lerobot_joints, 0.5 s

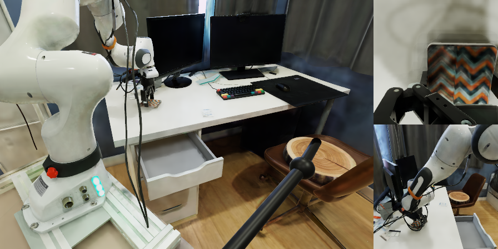R joints 52 41 -17 -106 19 145 84, 517 368 15, -1 1 -100, 87 50 0, 81. Camera -121 -514 523, 62 58 -52, 68 -73 0
{"j1.pos": 51.7, "j2.pos": 41.3, "j3.pos": -17.0, "j4.pos": -106.1, "j5.pos": 19.1, "j6.pos": 145.1, "j7.pos": 84.2, "grip.pos": 92}

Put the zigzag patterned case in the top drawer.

{"j1.pos": 54.7, "j2.pos": 34.2, "j3.pos": -20.0, "j4.pos": -110.8, "j5.pos": 16.5, "j6.pos": 142.7, "j7.pos": 86.8, "grip.pos": 46}
